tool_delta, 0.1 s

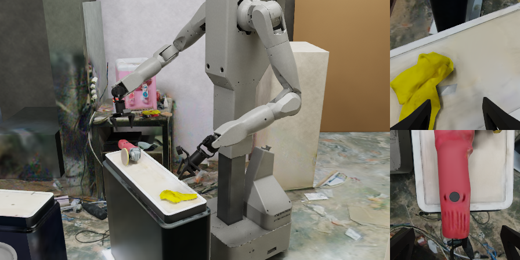R -412 731 2047, 16 95 -27, -86 0 -51, 89. L -69 791 1559, -70 71 -10, -14 0 99, 53. Base. Camera 1559, 0 34 94, 100 0 0

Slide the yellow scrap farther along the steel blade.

R500500500500500500501 L517508480500501500537 B500500500
